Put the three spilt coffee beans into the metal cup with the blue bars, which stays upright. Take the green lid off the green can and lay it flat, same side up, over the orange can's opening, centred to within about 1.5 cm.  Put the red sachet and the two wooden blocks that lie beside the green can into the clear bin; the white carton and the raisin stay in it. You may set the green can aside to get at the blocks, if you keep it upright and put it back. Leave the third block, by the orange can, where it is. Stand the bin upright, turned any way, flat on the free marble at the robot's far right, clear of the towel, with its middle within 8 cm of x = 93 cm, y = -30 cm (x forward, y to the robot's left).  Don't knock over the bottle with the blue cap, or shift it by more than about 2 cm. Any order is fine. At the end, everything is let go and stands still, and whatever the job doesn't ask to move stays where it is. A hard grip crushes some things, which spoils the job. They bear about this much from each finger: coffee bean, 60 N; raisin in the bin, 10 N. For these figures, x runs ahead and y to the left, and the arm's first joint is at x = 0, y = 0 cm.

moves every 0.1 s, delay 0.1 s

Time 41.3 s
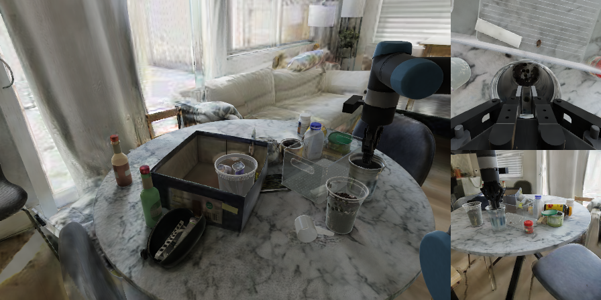C528 R600605422500600500560500580010

R500522499
R500514499
R500508498
R500505498
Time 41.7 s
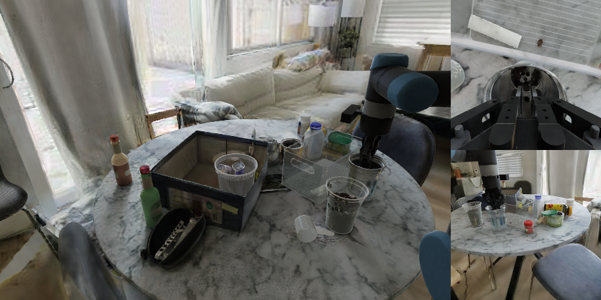C528 R600610422500600500560500580010

R500503498
R500502499
hold
hold
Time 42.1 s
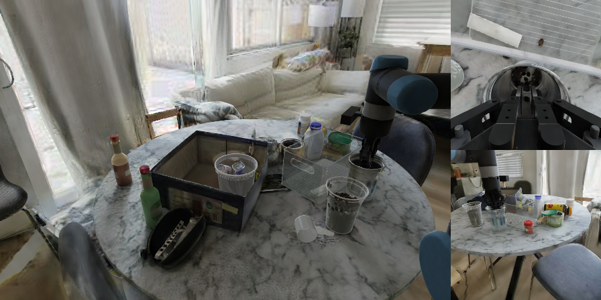C528 R600611422500600500560500580010

R500499500500500500514
R500499500500500500509
R500499500500500500509
R500499500500500500509
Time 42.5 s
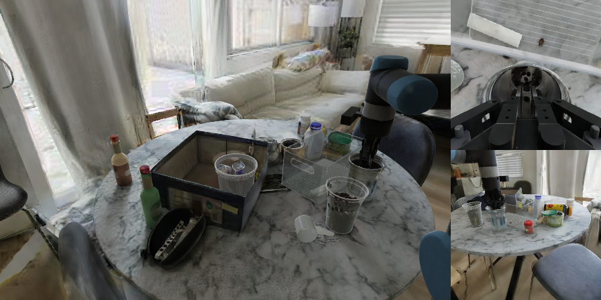C528 R600611421500600500560500580019

hold
hold
hold
hold
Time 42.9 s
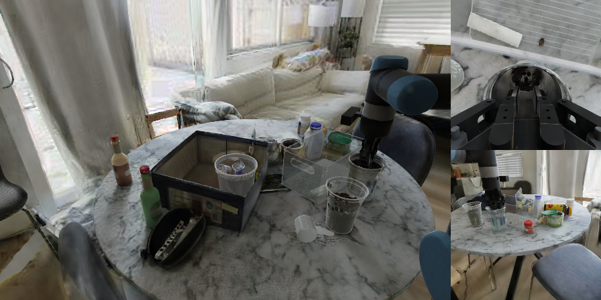C528 R600611421500600500560500580019

hold
R500492501
R500486501
R500467501
R500451502
R496443510500506500514
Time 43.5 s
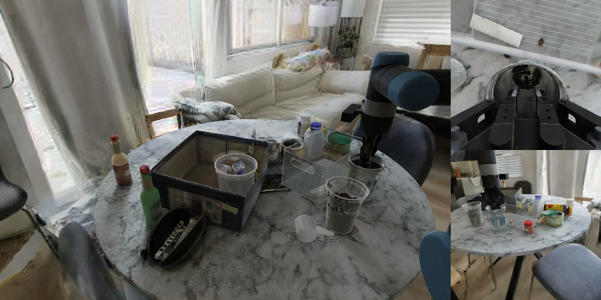C528 R600606421500600500560500580019

R493439519500511500514
R484451539500522500514
R476463557500532500514
R467477578500544500500
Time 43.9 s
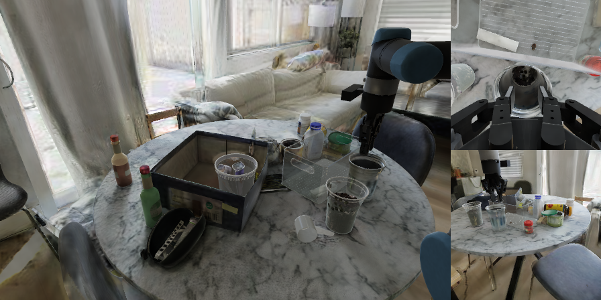C528 R598593427500600500569500572033

R460487594500553500500
R456494604500559500500
R453498611500563500500
R451501614500564500500
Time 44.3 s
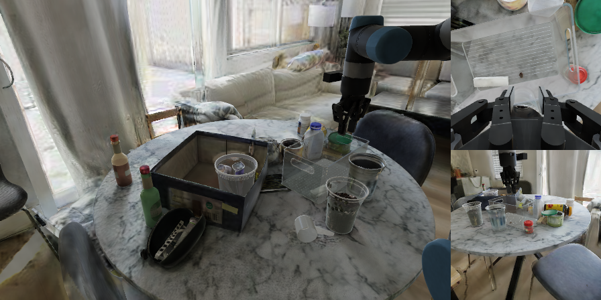C528 R589589450500600500593500536033

R451502615500565500500
R450503615500565500500
R451503614500565500500
R454513606500560500500
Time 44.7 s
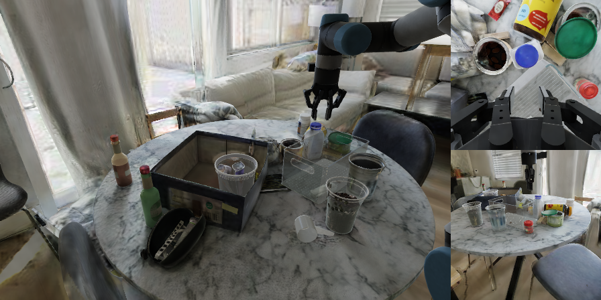C528 R577588478500600500598500482033

R457522598500554500500
R464541581500542500500
R470558567500531500500
R478565548500520500500
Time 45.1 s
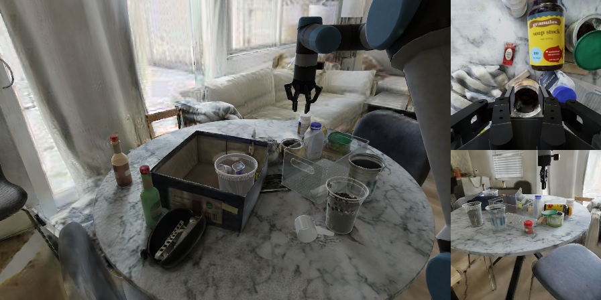C528 R567594500500600500582500443033

R483568534499512500500
R489558522499506500500
R492547515
R495532509
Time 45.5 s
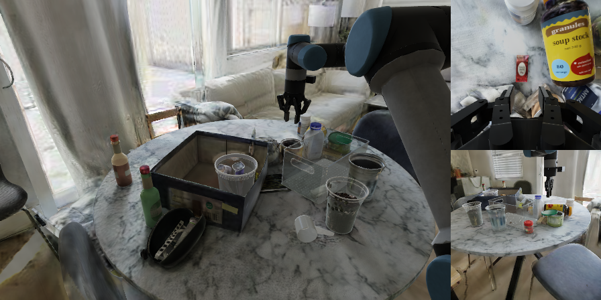C528 R564608508500600500576500435033

R496521505
R497513503
R497508501
R498506501
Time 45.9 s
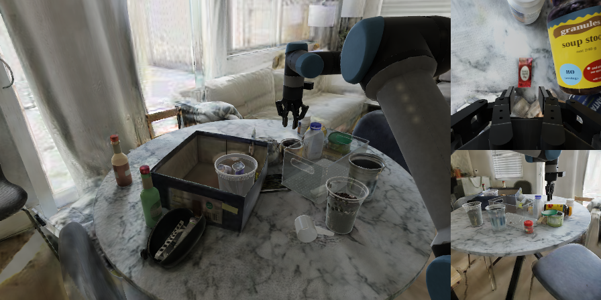C528 R563612509500600500576500435033

R498505501
R498504501
R499503500
R499502500
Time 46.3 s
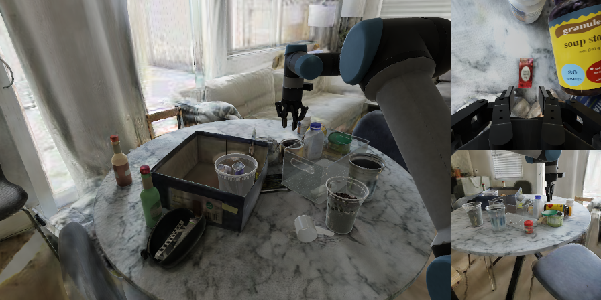C528 R563613509500600499576500435033

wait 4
R502505501500501500500
R503511502
R504519504500502500500
R505526505500503500500
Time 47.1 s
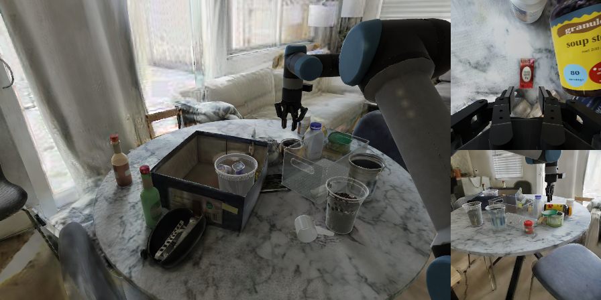C528 R563615510500600500576500435033

R505530506500503500500
R506533506500504500500
R505534505500503500500
R505535503
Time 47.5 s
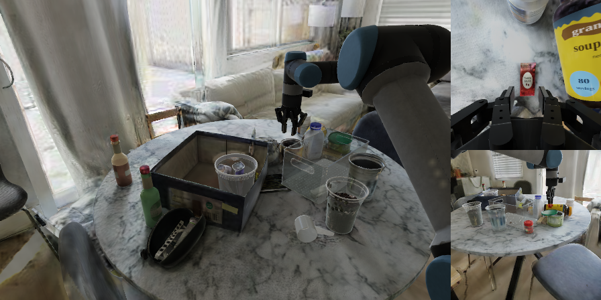C528 R563621511500600500574500433033

R504531502
R503527501
R503521500
R502517500
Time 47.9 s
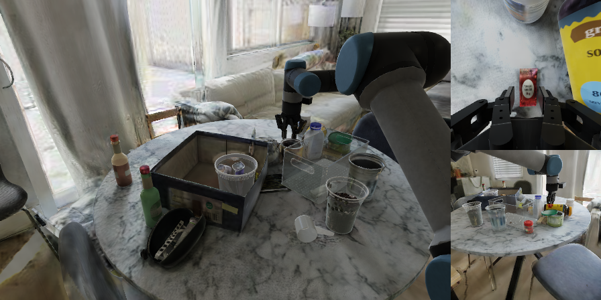C528 R564628512500600500574500432033

R502512500
R502508500
R502505499
R502503499
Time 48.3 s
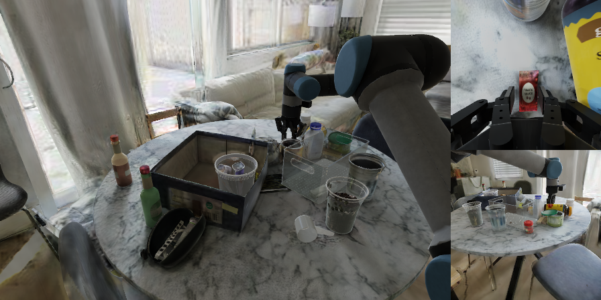C528 R564631512500600500574500432033

R502502499
hold
hold
hold
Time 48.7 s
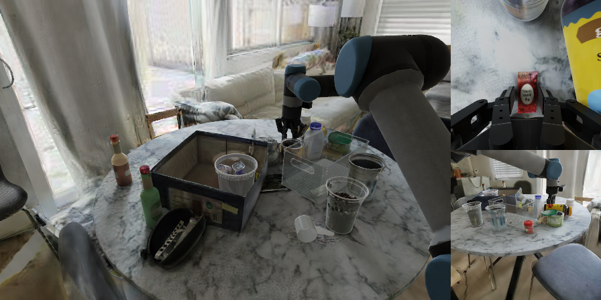C528 R564631512500600500573500432033

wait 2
R500499500500500500467
R500499500500500500467
R500499500500500500467
hold
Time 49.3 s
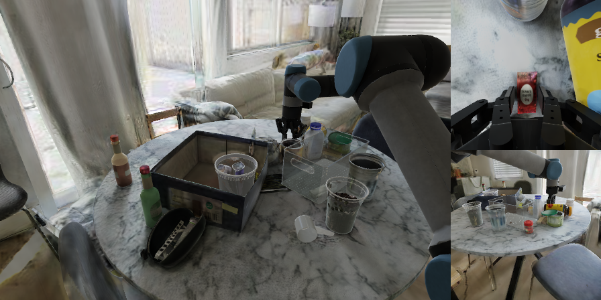C528 R564631512500600500573500432024

R499498500500500500476
R499498500500500500477
R499498500500500500477
R499498500
R499498500
R499498500
R499492500
R499486500
R499471501
R499458501
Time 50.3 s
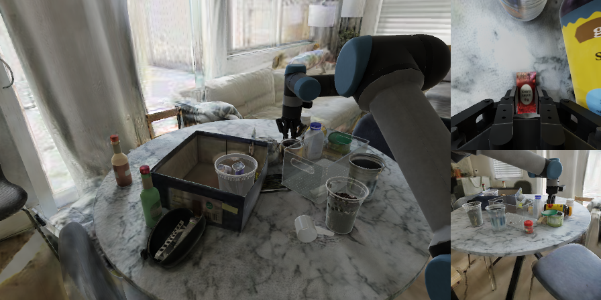C528 R564630512500600499573500432023

R499436502
R499418502
R500405500
R500398499501498500490
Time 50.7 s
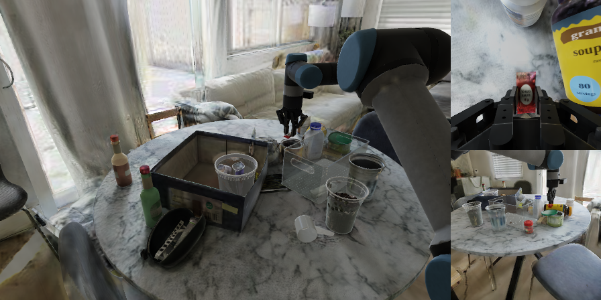C528 R564616512500600499573499432022

R504406488501491500490
R507416479501484500490
R515437458501469500490
R521456441501457500490
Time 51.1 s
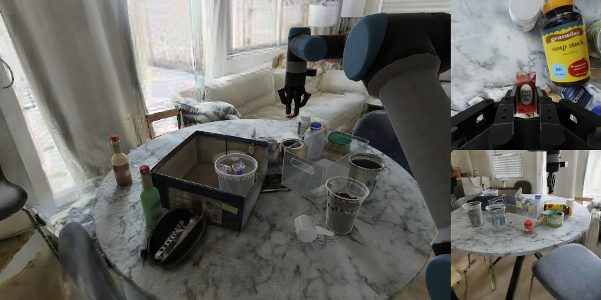C528 R565595508500600499579499438021

R528475424501445500490
R533488411501436500490
R535496404501431500490
R537501399501428500490
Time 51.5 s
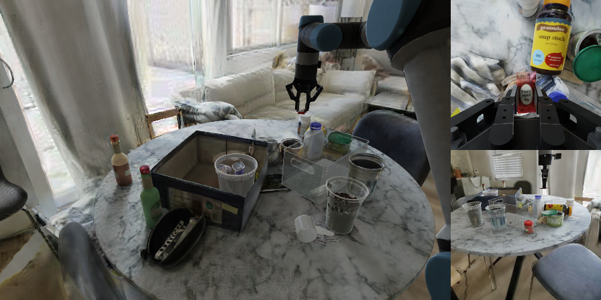C528 R572590490500600499598500480021

R535503403501431500490
R533504409500435500490
R528503422500444500490
R524503433500452500490
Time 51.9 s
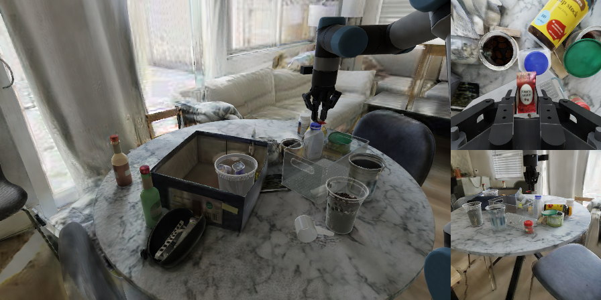C528 R581591468500600499593500536021

R518501450501464500490
R514500463501473500490
R509499477501483500490
R506499487501490500490
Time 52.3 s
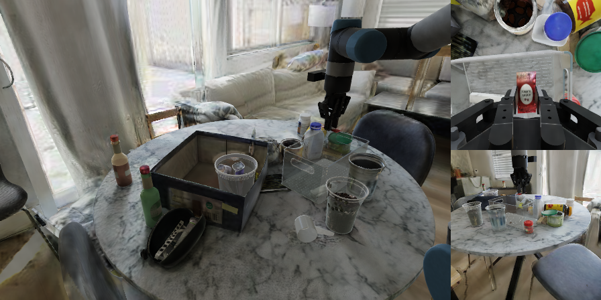C528 R585592456500600499579501562023

R503498493501495500490
R502498497
R501498499
R501498500
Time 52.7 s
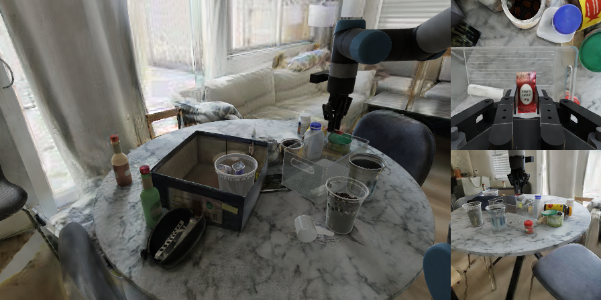C528 R586592454500600499576500565023

R501498501
hold
hold
hold
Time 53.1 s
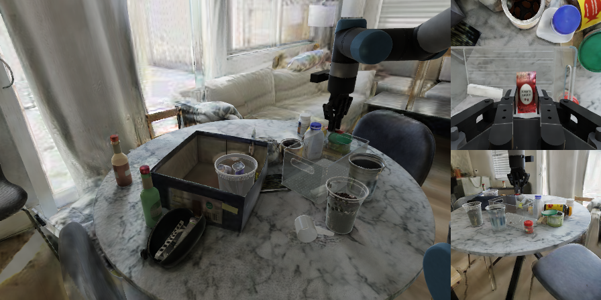C528 R586591454500600500576500565023

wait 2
R500506500
R499511500
R499527499
R499543499
R499562499
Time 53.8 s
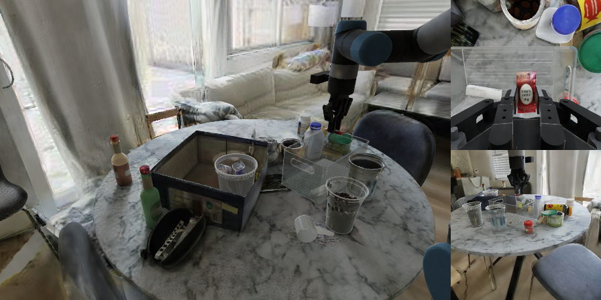C528 R586594454500600500576500565023

R499577499
R499581499
R499581498
R499571498
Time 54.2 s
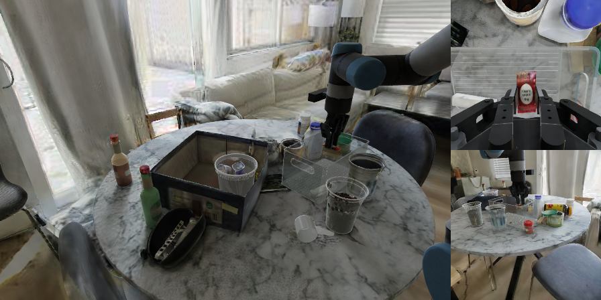C528 R586611455500600501576500565023

R499560498
R499547498
R499536498
R499525498
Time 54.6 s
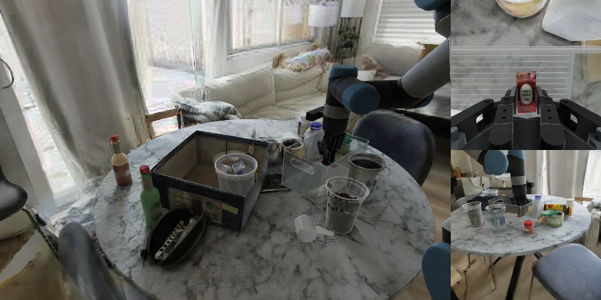C528 R586624455500600501576500565023

R499516498
R499510498
R499507498
R499505498
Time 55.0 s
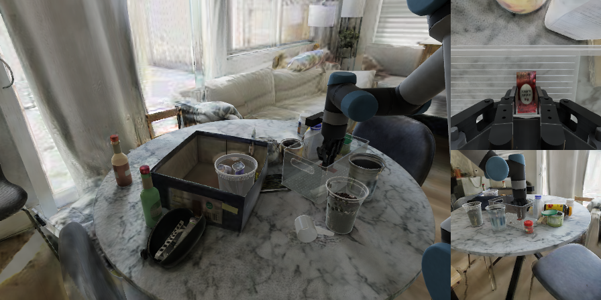C528 R586627455500600501576500565023

R499505498
R499504498
R499503498
hold
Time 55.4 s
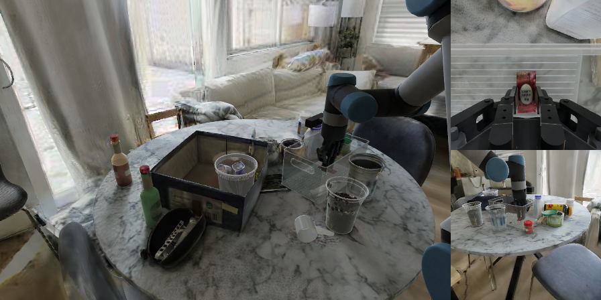C528 R586628454500600500576500565023

hold
hold
R500499501500499500514
R500498501500500500511
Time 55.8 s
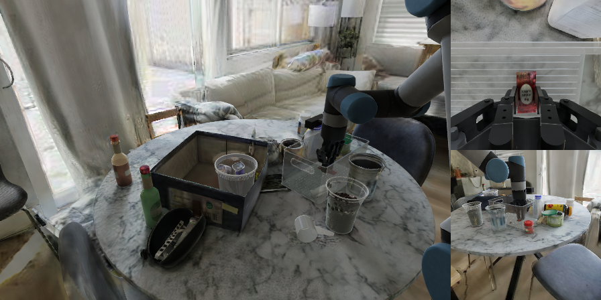C528 R586629454500600500576500565023

R500498501500500500511
R500498501500500500511
R500498501500500500505
hold
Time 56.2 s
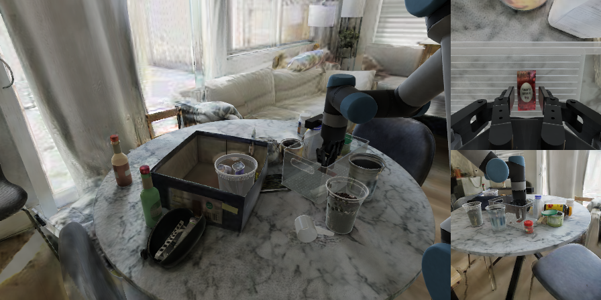C528 R586629454500600499576500565033

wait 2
R500493501
R500487500
R500468500
R500451500
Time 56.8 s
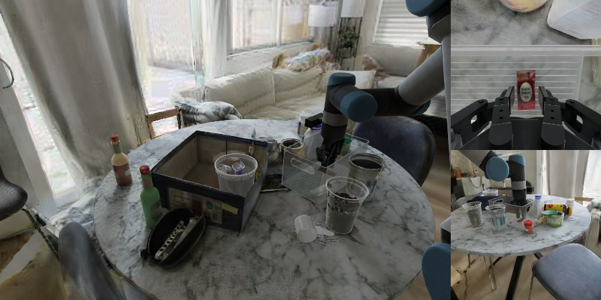C528 R586627454500600499576500565033

R500432500
R500419500
R499419500501503500500
R497423500502506500500
